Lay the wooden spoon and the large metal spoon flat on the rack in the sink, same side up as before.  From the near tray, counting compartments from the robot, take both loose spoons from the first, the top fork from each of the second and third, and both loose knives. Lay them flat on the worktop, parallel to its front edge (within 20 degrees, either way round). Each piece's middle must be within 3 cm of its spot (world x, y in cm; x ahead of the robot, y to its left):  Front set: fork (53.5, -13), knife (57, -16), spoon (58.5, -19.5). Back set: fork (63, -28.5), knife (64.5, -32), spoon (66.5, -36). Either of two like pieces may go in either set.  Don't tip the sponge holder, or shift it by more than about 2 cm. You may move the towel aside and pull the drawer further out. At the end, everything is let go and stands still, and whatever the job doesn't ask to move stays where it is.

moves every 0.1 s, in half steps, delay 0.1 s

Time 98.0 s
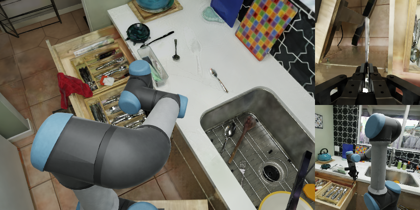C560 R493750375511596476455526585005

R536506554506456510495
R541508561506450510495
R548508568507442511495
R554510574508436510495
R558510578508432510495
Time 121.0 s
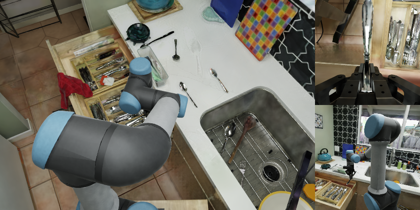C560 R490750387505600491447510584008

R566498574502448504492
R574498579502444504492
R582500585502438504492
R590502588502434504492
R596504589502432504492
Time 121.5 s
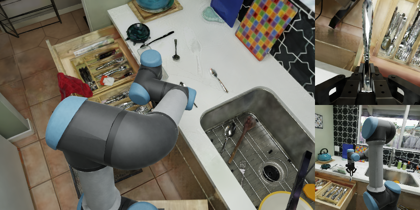C560 R500750399505600494425508566008

R602506590502430504492
R607508591503428502492
R612508589503426502492
R616510587504424500492
R619512582503424499492
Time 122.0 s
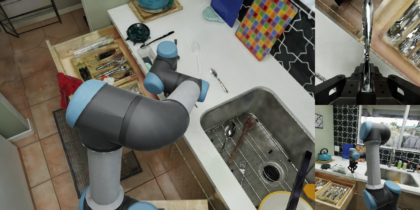C560 R516751412505600497406506533008

R619514577503426499492
R620516573501428498492
R618516567501430498492
R614516563501432498492
R611518556501436498492
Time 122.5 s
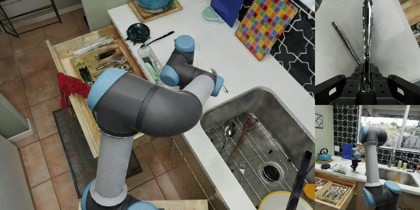C560 R534753423507600500400507496008

R605518550501440498492
R597516543502444497492
R589516538502450497492
R578514532502456497492
R568512526499464497492
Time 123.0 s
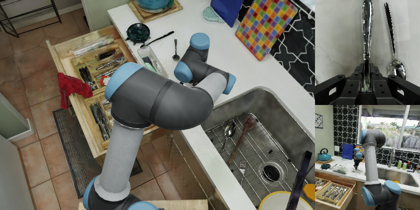C560 R548756430508600503406508466008

R553510520499472497492
R539506513498480499492
R525504508500488500492
R516502505500492500492
R509500501
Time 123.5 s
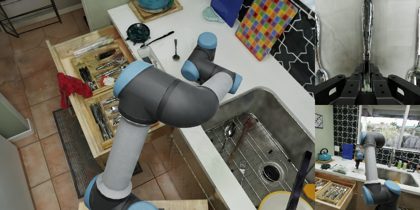C560 R555757433508600504411509455008

R504500500
hold
hold
R502512501
R502524501
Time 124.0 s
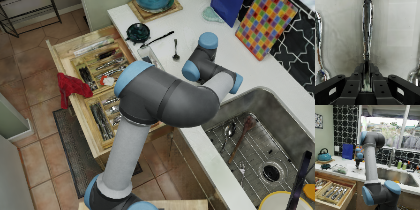C560 R555757433508600504412509454008

R500522500
R500518500
R498512499
R499508497
R499506497500500500514
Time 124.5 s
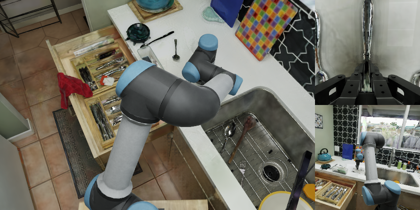C560 R556760433508600504412509454008

R498504496500500500513
R497504498500500500513
R498502499500500500513
R498500499500500500508
hold
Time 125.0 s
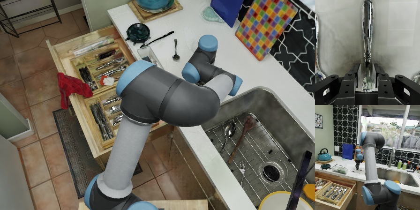C560 R555760433508600504412509454021

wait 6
R500484500
R500470500
R500436500
R501406503
R501380503500502500493
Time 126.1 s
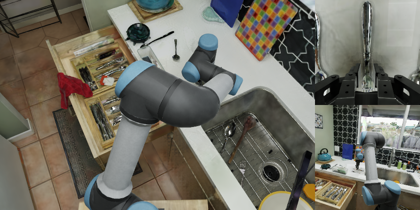C560 R555756433508600504412509454021

R501362503500502500493
R501388503500500500493
R501418503
R501450503
R501472503
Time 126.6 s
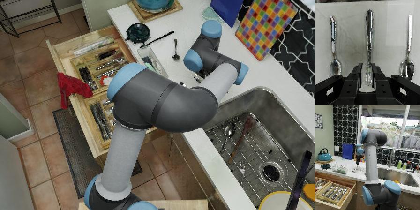C560 R555742433508600504411509455014

R500484500
R500488500
R500492500
R500494500
R501498503
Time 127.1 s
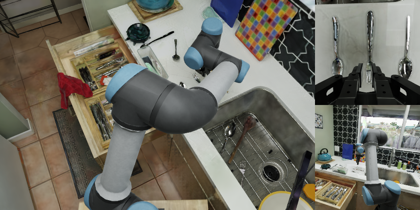C560 R555739433508600504412509454014

hold
hold
hold
R500504500
R498504499
R498504499
R499504497
R501504498
R501504498
R501504498
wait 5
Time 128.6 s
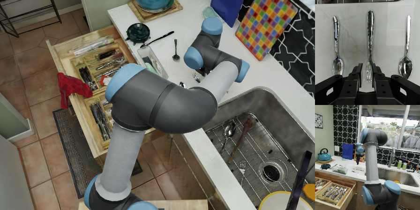C560 R555739433508600504411509454014

hold
R497500501
R492500502500506500500
R481500505500510500500
R467500508499516502500
R452500511499522502500
R436502514499530502500
R423502517498536503500
R410500519498542503500
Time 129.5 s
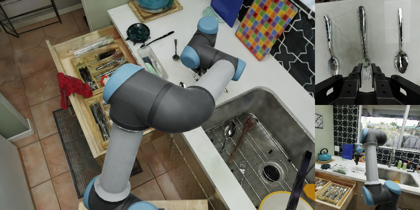C560 R549739434507600503407508464014

R398500519498546503500
R389500518498552503500
R380500518496556502500
R372500517497560501500
R366498514496562500500
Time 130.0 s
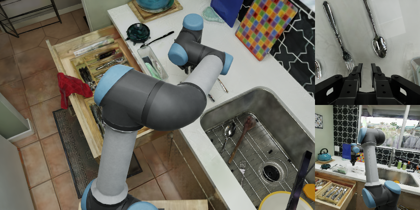C560 R535740437505600500401505487014

R361498511496566500500
R356498508497566498500
R354498504497568498500
R352498499495568497500
R353498497496570495500
